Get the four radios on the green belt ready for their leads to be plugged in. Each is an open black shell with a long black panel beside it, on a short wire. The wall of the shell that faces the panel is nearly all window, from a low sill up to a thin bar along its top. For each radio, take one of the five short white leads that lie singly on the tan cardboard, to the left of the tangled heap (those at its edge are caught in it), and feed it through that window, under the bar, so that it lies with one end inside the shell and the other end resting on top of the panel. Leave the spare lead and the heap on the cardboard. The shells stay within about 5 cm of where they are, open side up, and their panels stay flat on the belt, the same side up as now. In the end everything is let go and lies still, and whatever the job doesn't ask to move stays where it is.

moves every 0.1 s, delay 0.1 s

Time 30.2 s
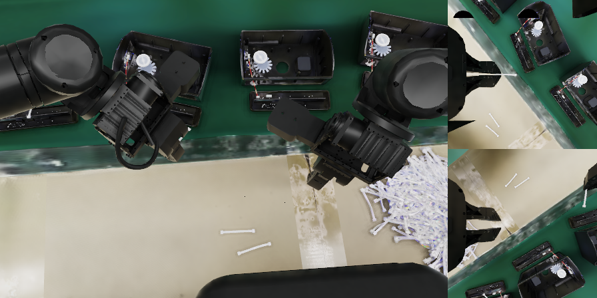C575 R540679282500600501545499590021e611587280 L469677296500600500584500446004e401584265

R472506474499481501500 L485500518500489500497
R482504483499489501500 L491500511500493500497
R482505483500489500500 L491500511500493500497
R477508480500486500500 L490501512500492500497
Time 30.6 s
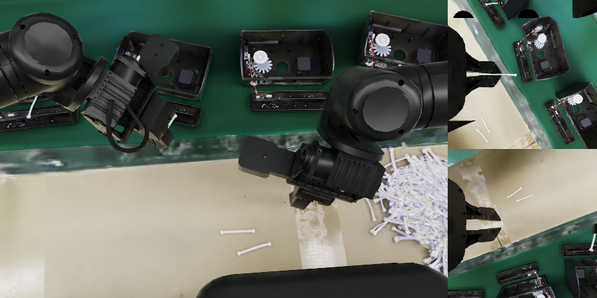C575 R531680275499600501526499597021e601591285 L465677301500600499590500456004e399584263

R479508479499487500500 L489501513500492500497
R480511479499490500500 L491501510500493500497
R479513479500491500500 L491500511500493500497
R479513478499491499500 L492500510500493500497
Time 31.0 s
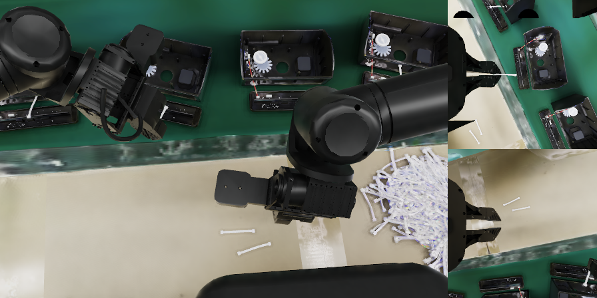C575 R522684267498600501510499600021e590594289 L461677305500600500594500465004e398584262

R483511483499493499500 L493500509500494500497
R486510487500495500500 L494501507500496500497
R489509489500496500500 L495500507500496500497
R491507490499497500500 L496500506500496500497e498505498
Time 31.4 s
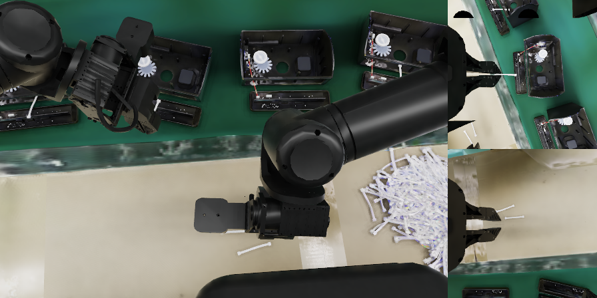C575 R516688262498600500502500600021e581598290 L459677308500600500596500471004e398584262

R493506493500497500500 L496500505500497500497e498505498
R495505494 L498501502
R496504494 L499501502500498499497
R496504495499499499500 L499501502
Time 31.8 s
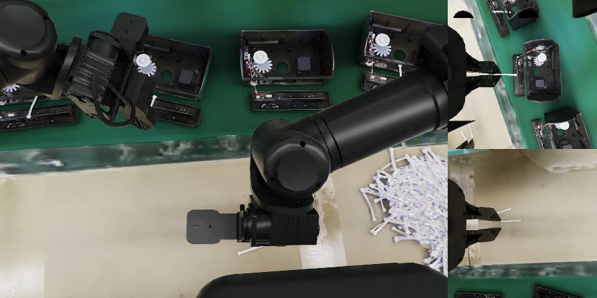C575 R513689260498600501499499600021e577600290 L457677310500600500596500474004e398585262

R496504495 L499501502
R497504495499498500500 L499501502500498500497
R497504495 L499501502
R498502496
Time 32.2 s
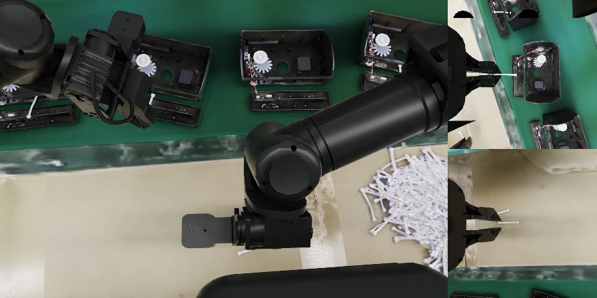C575 R512690258499600500497500600021e575600290 L457677311500600500597500475004e397585261

R499501498
hold
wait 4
R500503499 L502510502500499499497
R499505498500499499500 L503519505
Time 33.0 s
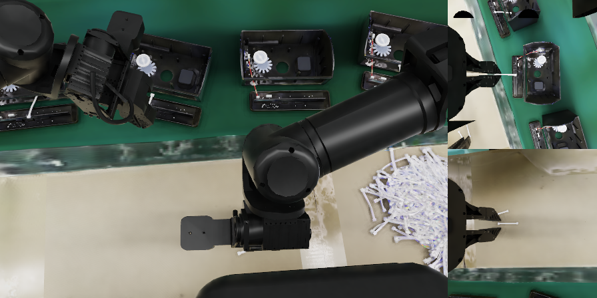C575 R511691258498600500497500600021e575601290 L457678311500600500597500476004e398586262

R500507497 L503523509500498500497
R500507497 L504523513
R501507498 L505516518
R500506499 L505509521
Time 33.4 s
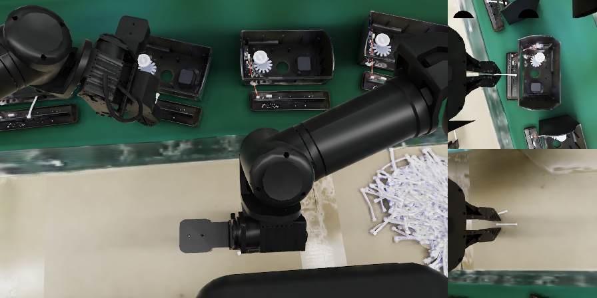C575 R511693257499600500496500600021e574603290 L459687316501600500598499478004e402589266

R500506500 L504505522
R501505499 L503504522
R501503499500499500479 L502502513500499500518
R501502499500499500479 L500500505500499500518e502506501
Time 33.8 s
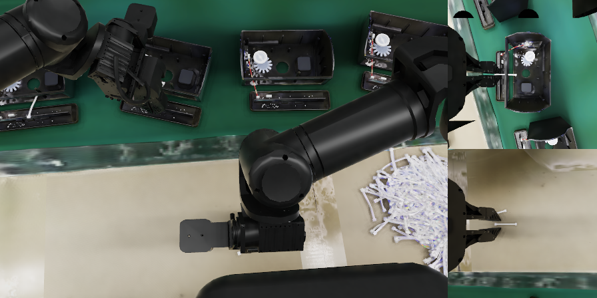C575 R511695257499600500496500600014e574604290 L460688323501600500598499478005e408591270

R501502499500500500486 L500500501500500500515e499505499
R501500500e501505498 L500500500500500499507
hold
hold
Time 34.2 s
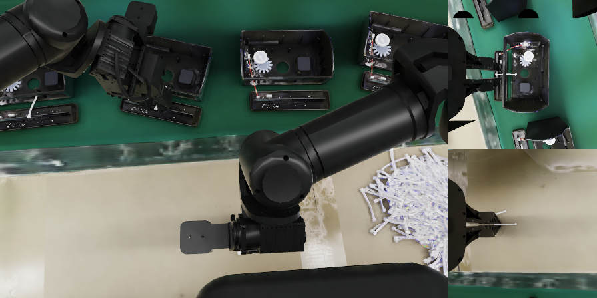C575 R511695257499600500495500600004e574605289 L460689324501600500598499479021e408592270

hold
hold
R501495500 L500491498
R500490500 L499483495
R499478502 L497472489501500500540
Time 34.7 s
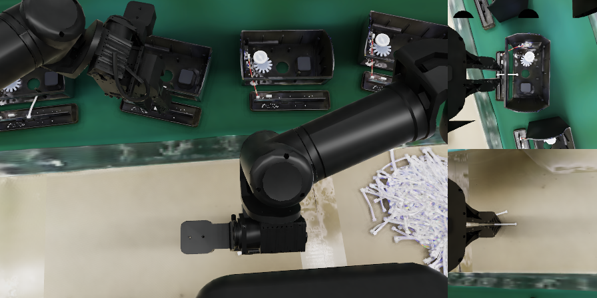C575 R512693256500600499496501600004e574603290 L460686322501600499598499479021e406590269

R499469502 L496466482501500500540
R498479503 L498474486501501500540
R499493503 L499486493500501500540
L500492495500500500540
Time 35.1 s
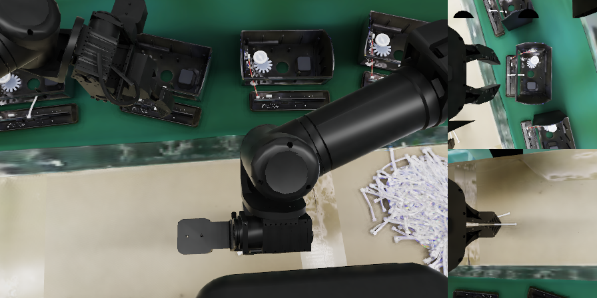C575 R511686257499600500496500600004e574598291 L459676317501600500598499478070e401586265

L498494496500500500537
L499495497500500500523
L499495497500500500511
L499495497
